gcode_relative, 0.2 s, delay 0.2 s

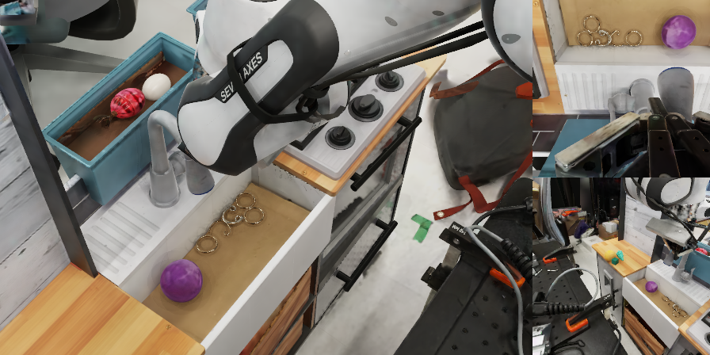R 695 -44 170, 25 2 -97, -8 100 0, 0. Camera 228 402 970, 38 -46 -80, -77 -63 0

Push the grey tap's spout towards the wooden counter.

G91 G1 X2.6 Y9.7 Z0.3 A0.0 B0.0 C0.0 S0.3
